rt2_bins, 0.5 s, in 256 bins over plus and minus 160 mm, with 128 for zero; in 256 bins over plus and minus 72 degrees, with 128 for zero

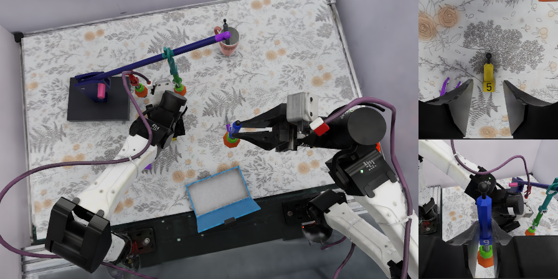R 219 -65 373, 26 97 4, 97 -26 1, 15. L 330 99 59, 46 -1 -89, -2 -100 0, 41. Camera 116 9 883, 18 -3 -98, -18 -98 0

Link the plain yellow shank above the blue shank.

0 128 128 128 128 128 128 255 134 124 112 126 125 128 141
